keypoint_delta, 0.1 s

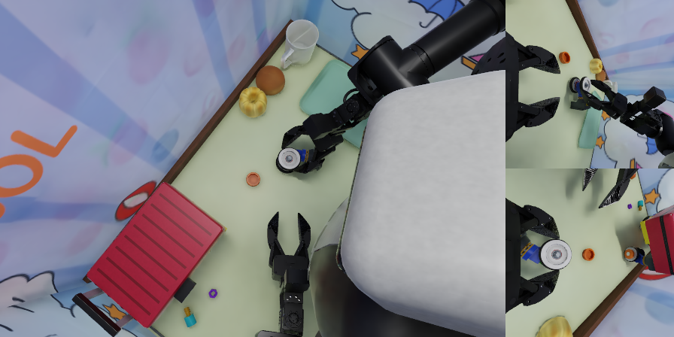R 104 802 197, -55 79 -28, -45 0 89, 67. L 95 779 35, 6 38 92, 100 0 -6, 50. Camera 871, 0 98 21, 100 0 0

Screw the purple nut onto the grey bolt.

R500506501494499513508499486 L500500500504500499495500500
